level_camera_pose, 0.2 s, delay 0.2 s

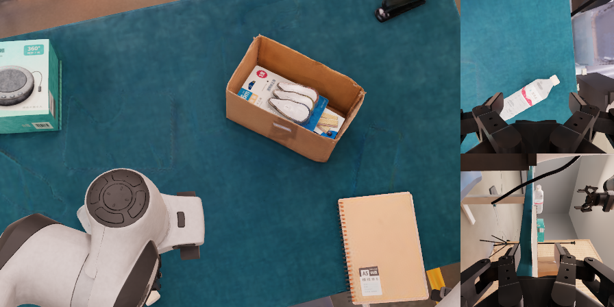R 411 1243 105, -97 -2 23, 2 -100 0, 45. L -122 1007 161, 0 100 0, 8 0 -100, 85. Camera 1252, 0 95 30, 100 0 0
R603811276403498523502400500045 L469752290500600500508500400085

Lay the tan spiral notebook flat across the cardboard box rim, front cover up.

R590811278403500523500400500045 L470752290500600499508499400085
